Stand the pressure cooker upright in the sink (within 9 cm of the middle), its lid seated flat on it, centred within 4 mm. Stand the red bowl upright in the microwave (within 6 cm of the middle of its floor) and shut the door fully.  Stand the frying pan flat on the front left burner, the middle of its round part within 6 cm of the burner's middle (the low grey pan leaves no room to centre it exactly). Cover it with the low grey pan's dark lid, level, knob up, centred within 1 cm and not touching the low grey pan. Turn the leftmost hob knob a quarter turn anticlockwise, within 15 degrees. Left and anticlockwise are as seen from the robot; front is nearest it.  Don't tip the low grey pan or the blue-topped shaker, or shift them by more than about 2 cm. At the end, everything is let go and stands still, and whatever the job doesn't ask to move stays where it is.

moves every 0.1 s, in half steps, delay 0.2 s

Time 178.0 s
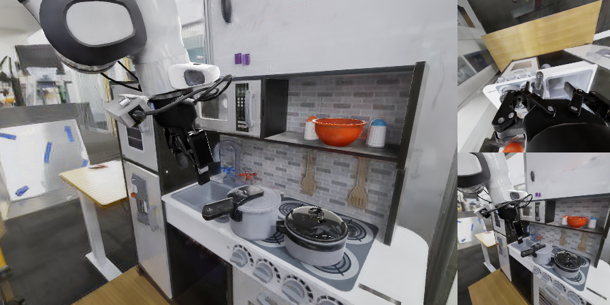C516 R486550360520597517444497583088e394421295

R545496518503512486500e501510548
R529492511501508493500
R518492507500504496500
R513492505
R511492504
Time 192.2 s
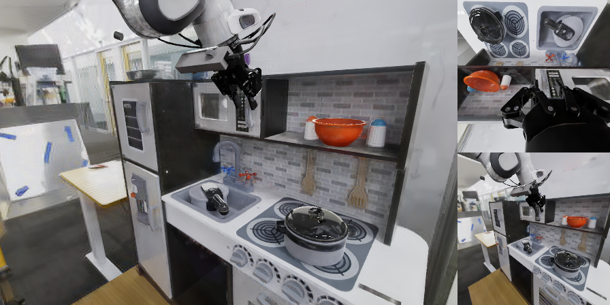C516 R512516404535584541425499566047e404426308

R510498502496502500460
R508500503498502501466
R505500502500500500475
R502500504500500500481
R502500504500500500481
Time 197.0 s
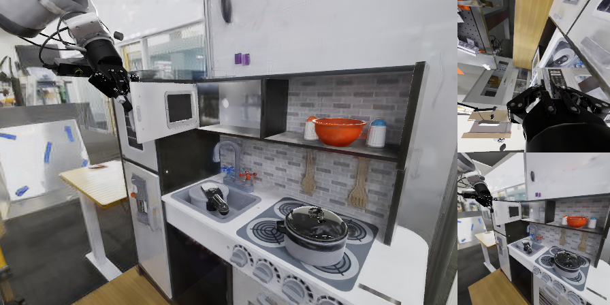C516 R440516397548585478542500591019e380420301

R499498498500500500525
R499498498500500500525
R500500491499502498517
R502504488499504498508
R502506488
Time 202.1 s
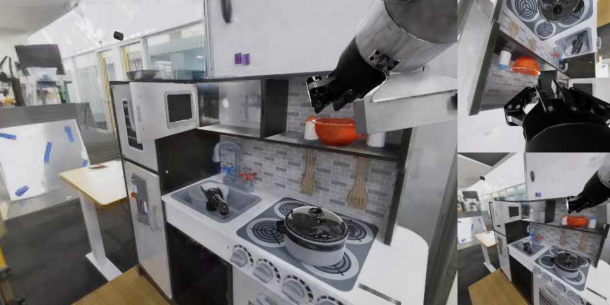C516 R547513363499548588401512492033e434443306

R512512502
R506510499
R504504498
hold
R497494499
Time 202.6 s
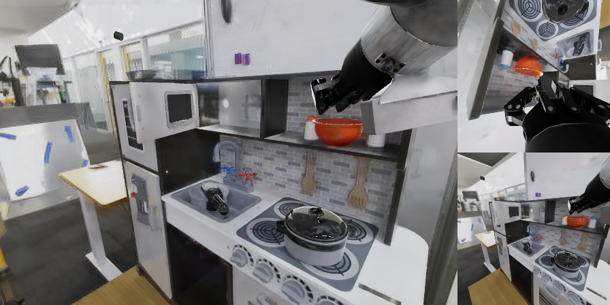C516 R549515364498549587401513490033e436445307

R497494499
R496496502
R496496502
R496496500
R496498500
R496498500
R496498500
R497510523
R497524549
R497538569
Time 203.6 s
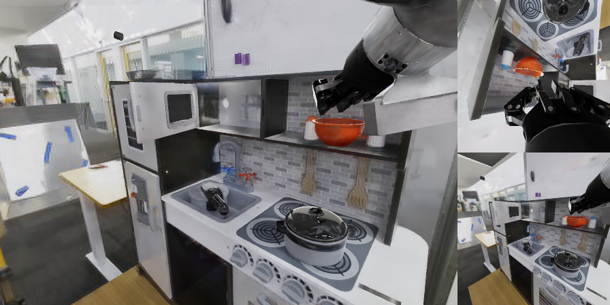C516 R549514364498548588401513490033e436446307

R503550577
R505556572
R508556564
R511546545
R514536533
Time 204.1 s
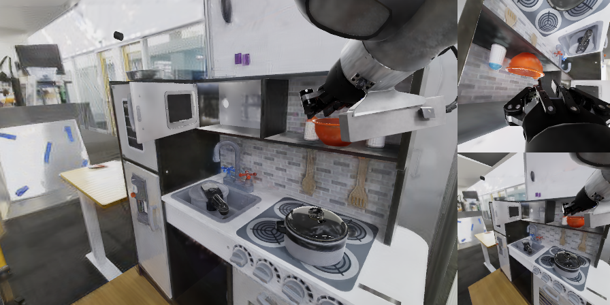C516 R547518376496547588401513489033e436447310

R516524517
R518518507496502495500
R519514505496502495500
R519514503
R519516503497504497466
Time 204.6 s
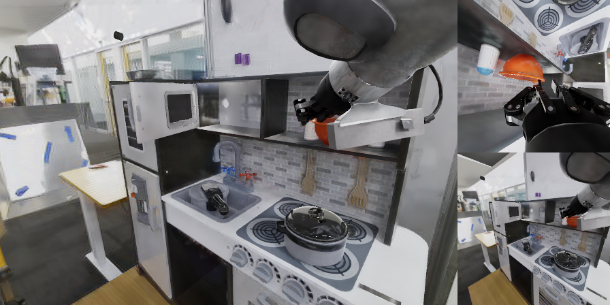C516 R546522381496547588401512489033e437449312

R517516504497504497466
R514516503497502497469
R508512503497500499479
R506506504497500499488
R503504501498500501493
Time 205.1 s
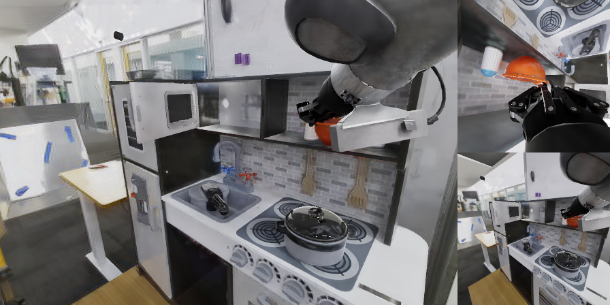C516 R548523381498547588401513490009e437450313

R500502500498500501493
R499502498498500501493
R498502496
R498502496
R498502496
R498502496
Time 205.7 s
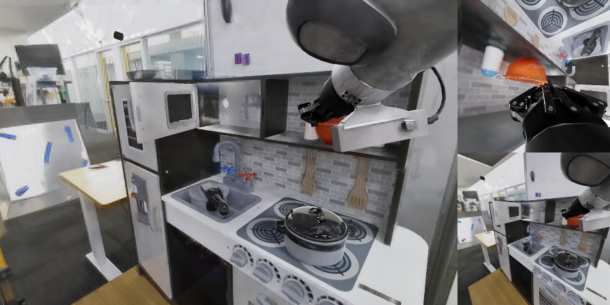C516 R549523382498548588402514490006e438451313

R496496495
R494492492
R491480489
R485470487
R483470490
R481472495
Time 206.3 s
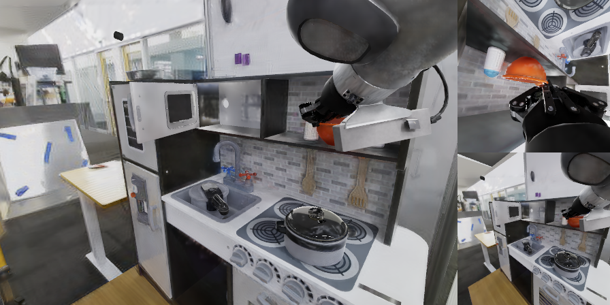C516 R549523381499549587402514490006e438451313

R480476498
R480480498
R479482496
R479482496
R479482496
R481486497
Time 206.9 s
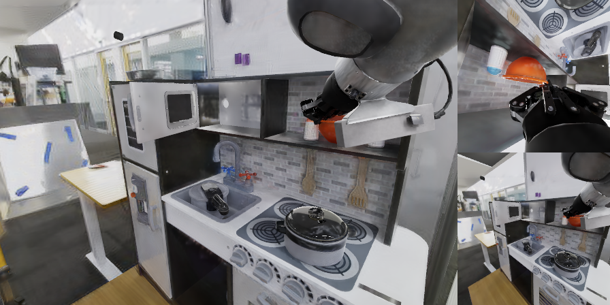C516 R550522380499549587401515491006e437450313

R486492497
R491498500
R496502502
R501504502
R503504503
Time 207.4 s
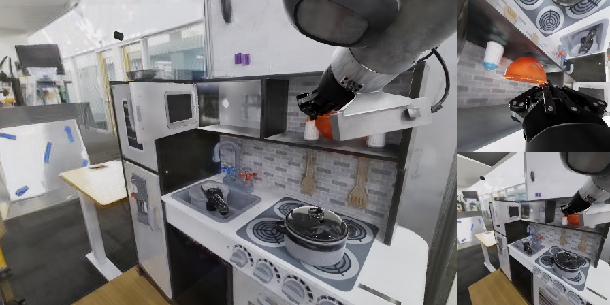C516 R547519379498549587401513490006e435448312

R503502503
R505502502
R504500500
R506500499
R506500499
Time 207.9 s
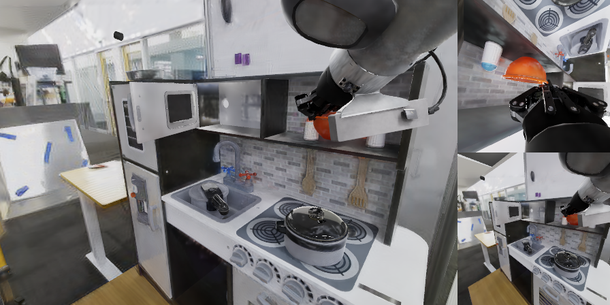C516 R547520380497548587401513490006e435447312

R506500499
R506500499
R481500471
R454498446
R428498420
R408492405
R383486418
R365482435
R350482491
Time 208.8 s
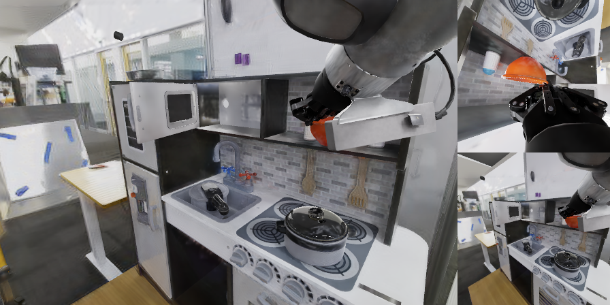C516 R541521370498550587401513490006e431442309

R344486538
R346492578
R350496596
R356498600
R363496597502506499493
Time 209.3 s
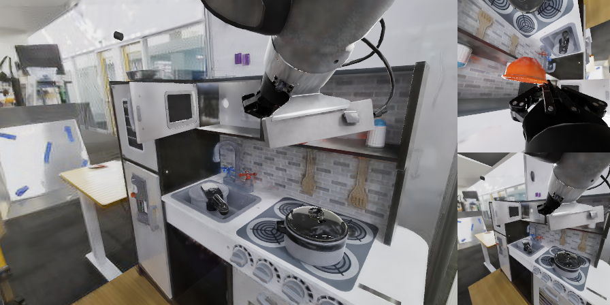C516 R516519374496549587402513488006e415429304

R368494593504508500493
R371494589504508500493
R372494586504506500493
R374494586504506498493
R393496595504506498493
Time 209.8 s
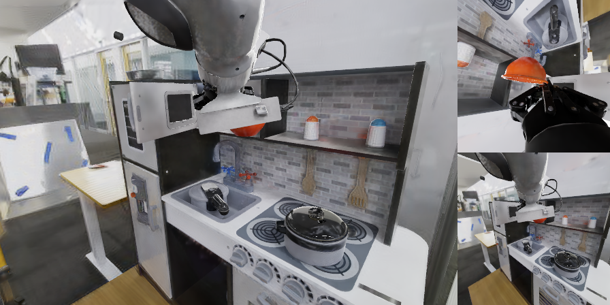C516 R492519395495549587402513487006e402424302

R410498603502506499493
R462504602502506499493
R508510599500506500493
R560512594501508502493
R594518594501508502493
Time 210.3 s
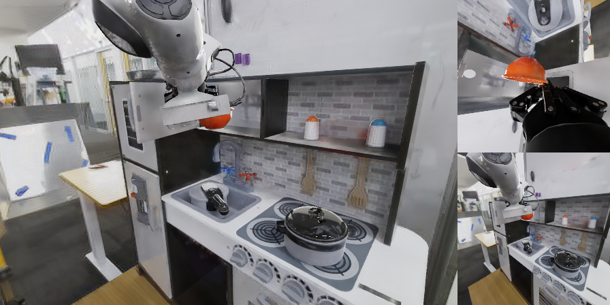C516 R476518414495549587402514487006e397423304

R604526594501508502493
R603530595500506504493
R587534584502506504493
R575534572502504504493
R561528554502504504493
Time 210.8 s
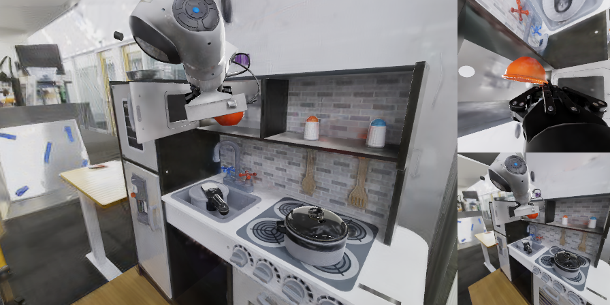C516 R488519428497549587402515488006e404429316

R548520540502504505493
R535512526504504505493
R526506515504504505493
R519504509503504503493
R514502507503504503493
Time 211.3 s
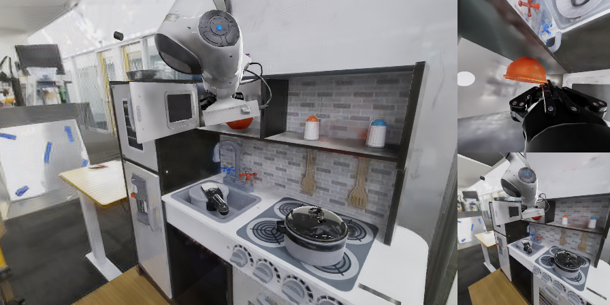C516 R495523436497550587402515488006e410435324

R513502505504504505493
R511502504504504505493
R510504502
R507504501
R503502503
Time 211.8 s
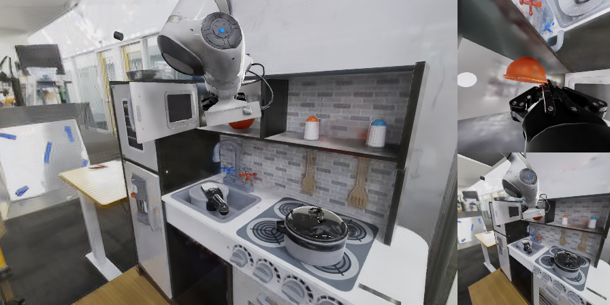C516 R497523437498548588402514490006e410436325

hold
hold
hold
hold
hold
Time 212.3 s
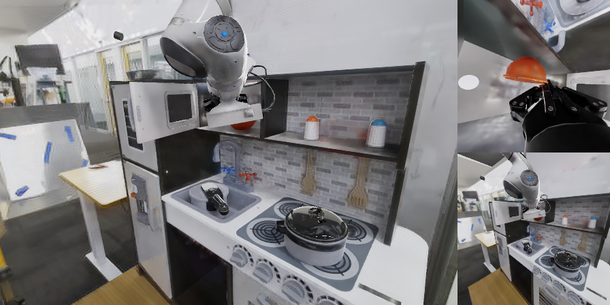C516 R497523437498548588401513490006e411436326

hold
hold
hold
R499500498497500499524
R499500498497500499524
R499500498497500499524
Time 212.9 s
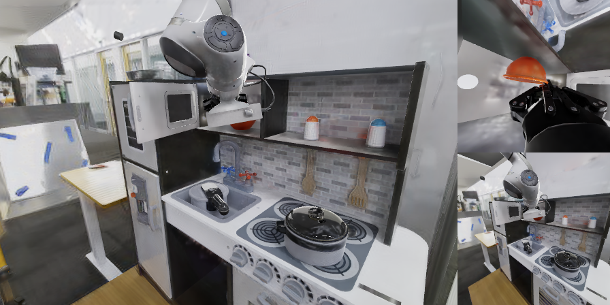C516 R497523438498548588401513490007e411436326

R499500498497500499514
R499500498497500499506
hold
hold
hold
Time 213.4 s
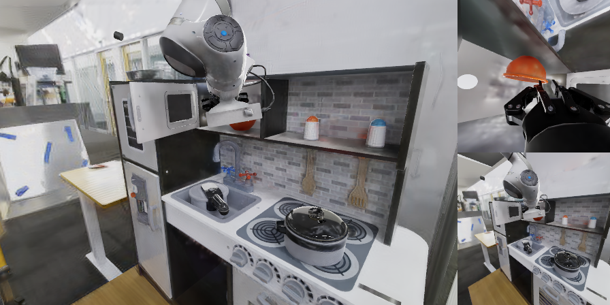C516 R497523438498548588401513490031e411436326

hold
hold
hold
hold
R499488478
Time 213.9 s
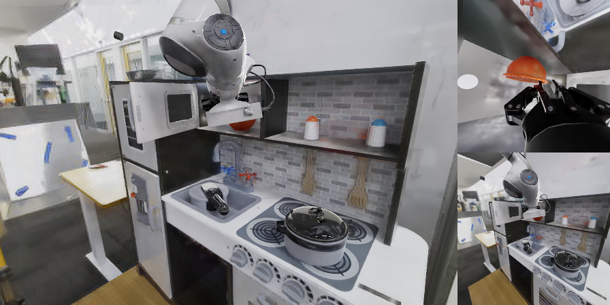C516 R497523438498549587401514490031e410436326

R499480459
R498464431
R493454409
R480438393501510506469
R467426384498518510469
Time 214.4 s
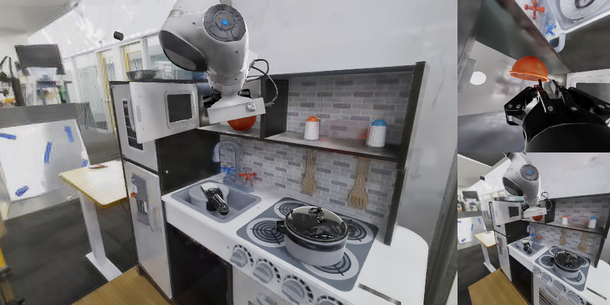C516 R499521433499550587402515491031e409434323

R447426403491534515472
R431432427486546517482
R416440454483552521491
R408448470483554521500
R416460473483552521500
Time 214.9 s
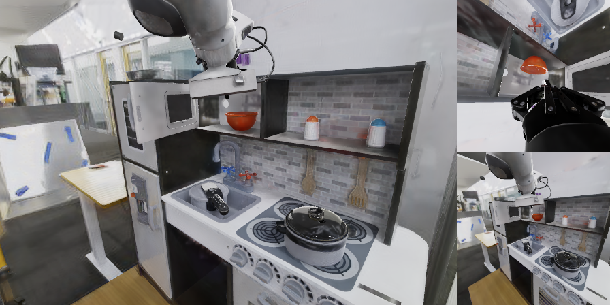C516 R498508417514555582401509510000e400425309

R437476475487540515500
R450486471489534514500
R461494471490530513500
R465494470489528514500
R464492472490528513500
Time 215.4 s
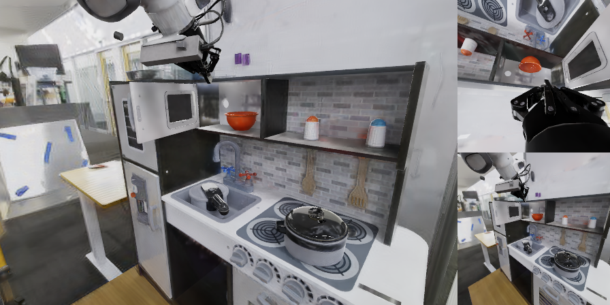C516 R487498415531564570408503538000e389421299

R461490471489530514500
R464492468489532514500
R457492466487536515500
R461500467487532515500
R453494462484542518500
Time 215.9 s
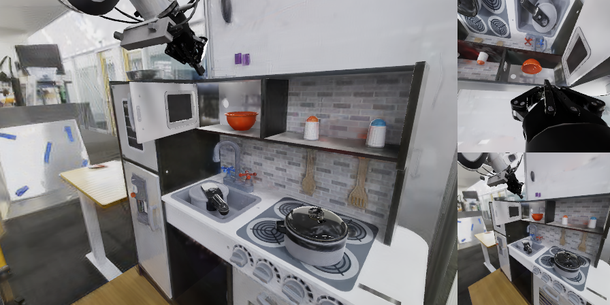C516 R482493414540570560416500555000e385419294

R439494461483552521500
R425490463481560521500
R410488469483566521500
R404490474485568520500
R400496476484570518500
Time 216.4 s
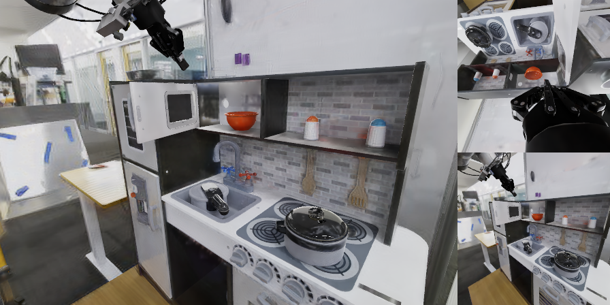C516 R470490412546578543435497576000e375419291

R399500479486570517500
R400506480486570517500
R401510482486570519500
R428542481489556516500
R456574484490540513500
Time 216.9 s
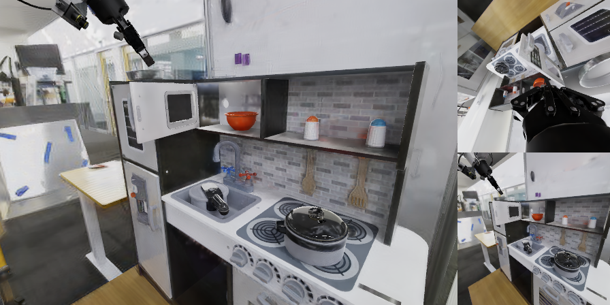C516 R448488410550585518473496596000e367420290

R490606482491524510500
R509626481491514508500
R532600473490508507500
R545568469492504506500
R558536464493496505500
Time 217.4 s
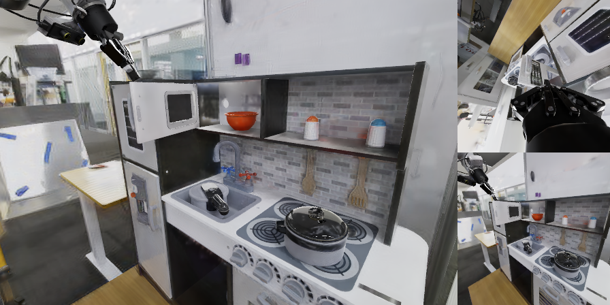C516 R440499409549587506494497600000e368420293

R565518459495490504500
R580514452495480502500
R591514447495474502500
R601514447493472503500
R605514450493470503500
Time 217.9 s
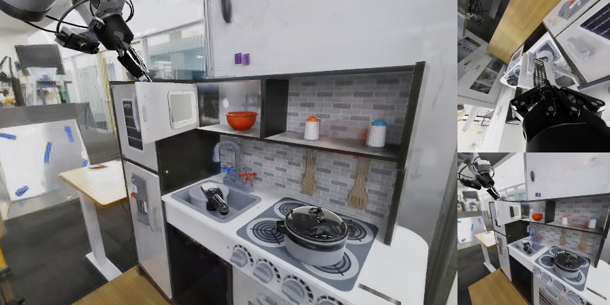C516 R452504405548588507490497599000e372420295

R606514463493470503500
R603518475493470505500
R603524490494470507500
R606524504495468509500
R609522520495468509500
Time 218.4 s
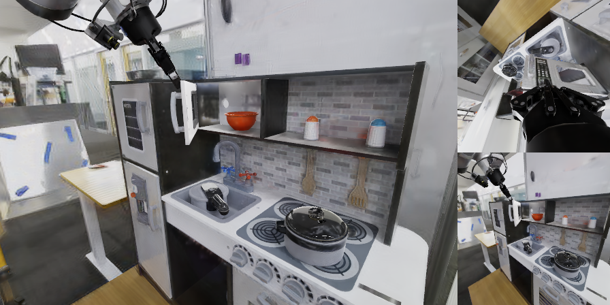C516 R472502398548586514474499597000e376419294

R611520530495468509500
R611520543495470509500
R610520552495470509500
R601520556497470508500
R594522560497472508500
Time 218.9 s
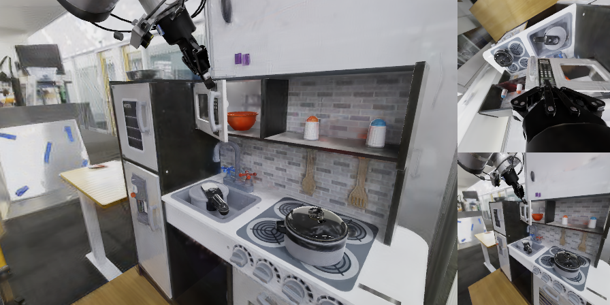C516 R492503401545587521457500590000e388420299

R575522552497476508500
R559520546497480508500
R543520538497484508500
R532518529497488508500
R521518517497492508500
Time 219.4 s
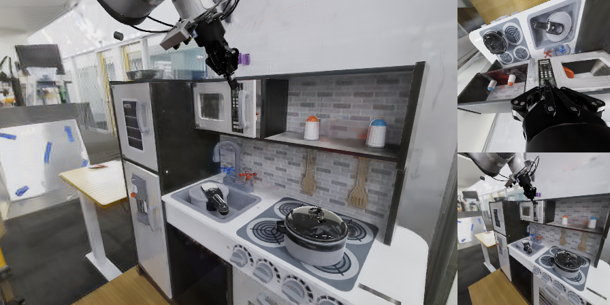C516 R506503409542587527446501584000e400424306

R513518510498494510500
R506518504496494511500
R503516503498496510500
R503516503497496508500
R503516503497496508500
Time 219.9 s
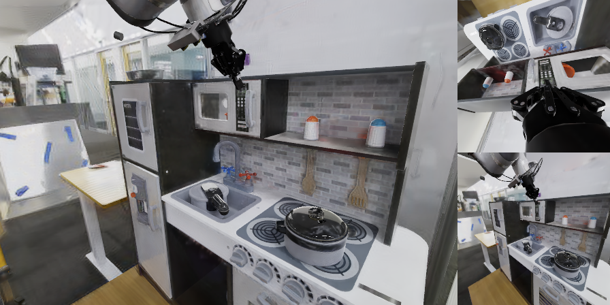C516 R508503412542587528444501583000e404426308

R505516502497496508500
R505514502498496505500
R505508502
R505508502
R505508502
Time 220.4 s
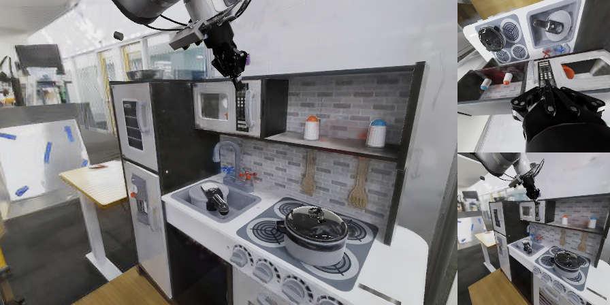C516 R508504412538588527442500581000e405426309

R505508502
R505508502
R505508502
R505508502
R505508502
R505508502
R505508502
R477484488501502502500
R452460475503504501500
R412444479507520506526
R378432481508536509526
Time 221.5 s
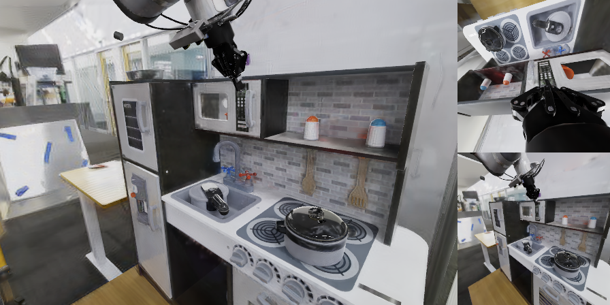C516 R508504412538588528442499581000e404426308

R352438490513552514523
R342448497516562517514
R346458497516566517505
R356464495516568517500
R367466495515570515500
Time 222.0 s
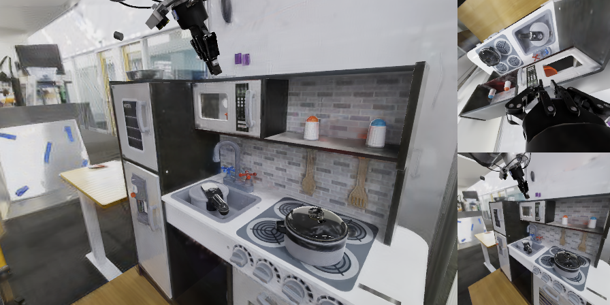C516 R489493416536589527463487592026e394422305

R371466495515572515500
R374466496515572515500
R377466497515572513500
R380462500515572513500
R382460504515574513500
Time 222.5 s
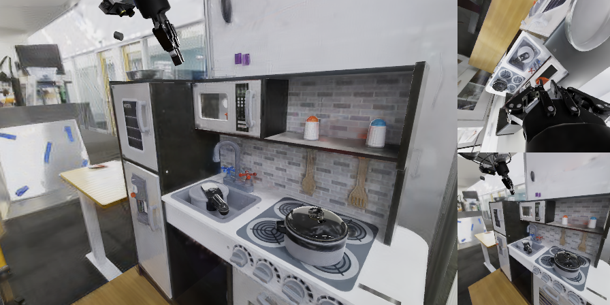C516 R464486422532592524505473596026e385420301

R383458507515574513500
R385458511517574514500
R387458512517572514500
R387458512517572514500
R386458513517574514500
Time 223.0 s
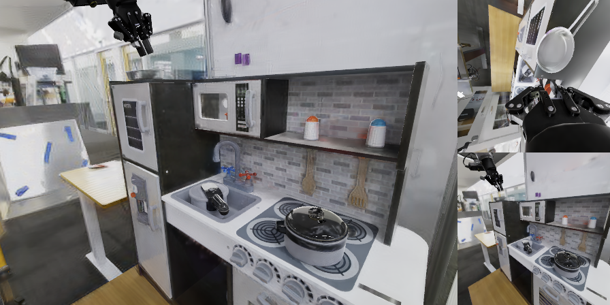C516 R438478428529593520551467580026e380420300

R384460514518574516500
R420472507511554510500
R457486501507534506500
R489498496503520501500
R504506494500514500500
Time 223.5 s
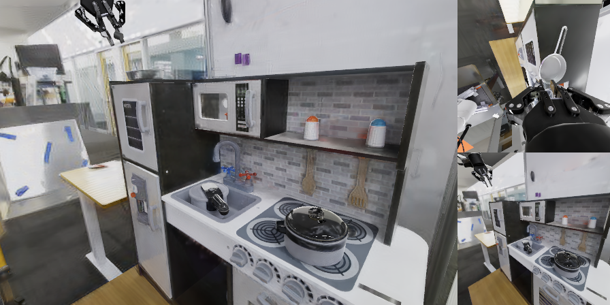C516 R419470431527594520577466554026e378420301

R505506491500512500500
R504504489499510498500
R504500489499508498500
R505500491
R504498494
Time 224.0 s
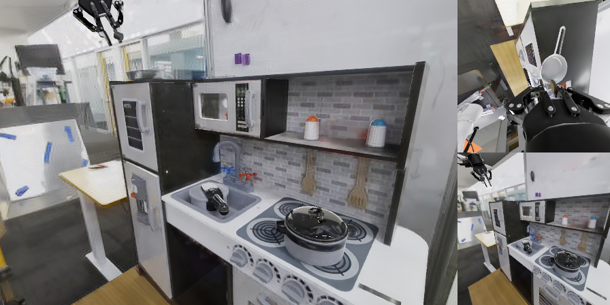C516 R419471432527595519580467550026e378420301

R504498494
R502498495
R500498496
R498498496
hold
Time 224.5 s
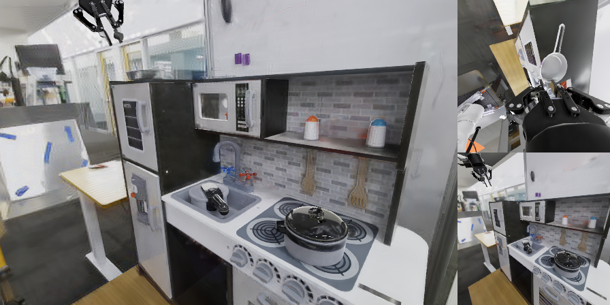C516 R420471431528594518581467549026e378420301

hold
hold
hold
R499504498
R499504498
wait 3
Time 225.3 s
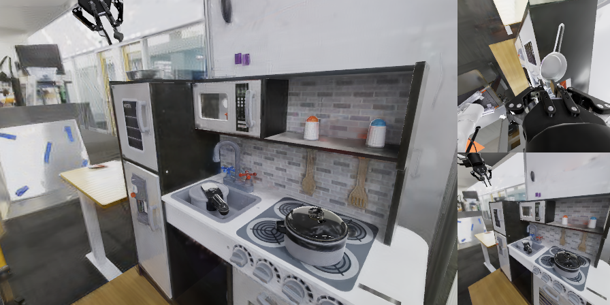C516 R419471431528594518581467549026e378420301

hold
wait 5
R496530521
R492562541
R501588548
R510606548
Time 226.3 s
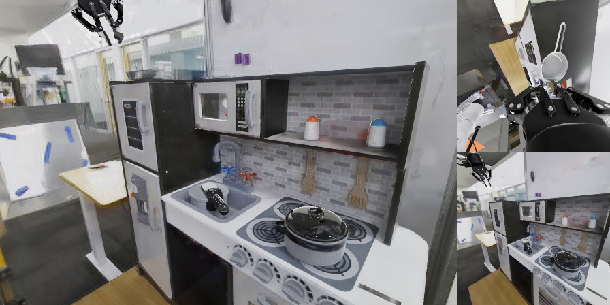C516 R419473431529594518580466549026e378420302

R519596538
R522582530
R519556522
R514536518
R508518514
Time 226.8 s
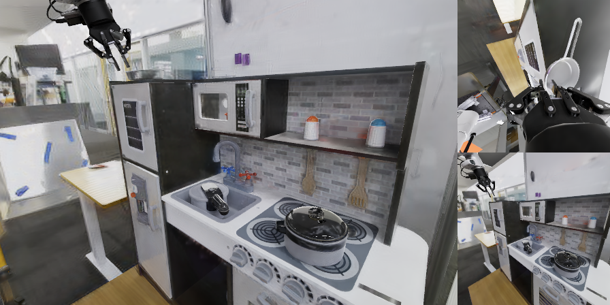C516 R421489436528594517580467550026e381421306

R506508513
R503504512
R503502512
R503504512503502501474
R503504512503502501474
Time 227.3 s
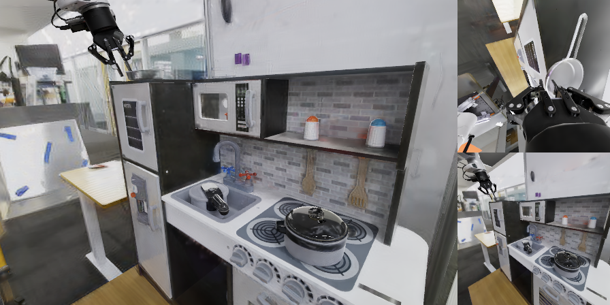C516 R422492437528594517580467550026e382421307

R502504510502502499477
R501504508500502500487
R501502506500500500494
R500502504501500502495
R500502504501500502495
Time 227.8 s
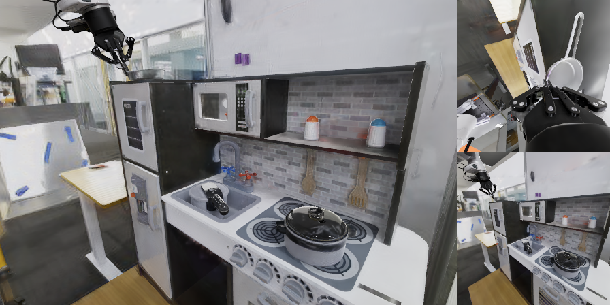C516 R422492437529594518580466549005e383422307

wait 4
R497492499
R495484498
R493468494
R492452491
R492454491
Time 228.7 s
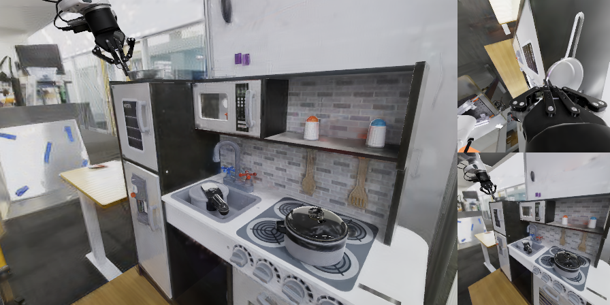C516 R422492438529594518580466549005e383422308

R493460488
R493472488
R494478485
R494480485
R494482485
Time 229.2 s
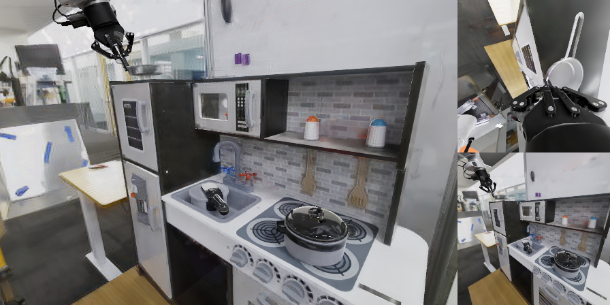C516 R422488439529594519580465548005e383422308

R494482487
R495486489
R499490492
R500496496
hold
